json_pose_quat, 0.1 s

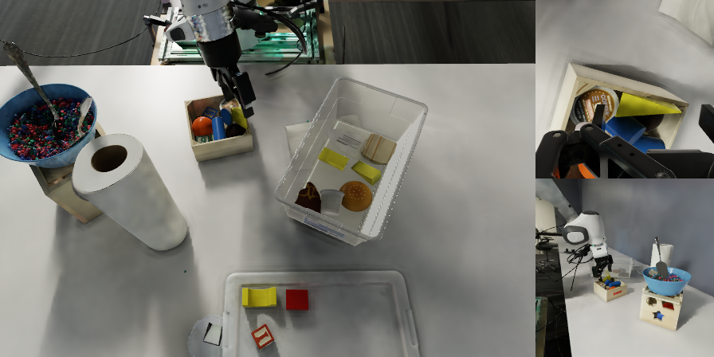R 425 36 83, 28 20 -94, 78 52 34, 87. Camera 918 110 670, -48 -2 -88, -1 100 -1
{"arm": {"position": [0.425, 0.036, 0.083], "rotation": [0.076, 0.464, 0.869, 0.154], "gripper": 0.087}}

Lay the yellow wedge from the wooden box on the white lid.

{"arm": {"position": [0.429, 0.035, 0.073], "rotation": [0.083, 0.462, 0.869, 0.155]}}
